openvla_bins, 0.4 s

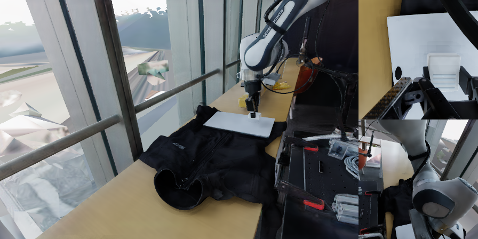R 358 -27 835, 20 92 33, -58 39 -72, 42. Camera 418, -9 -91 -41

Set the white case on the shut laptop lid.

128 129 128 128 128 128 3
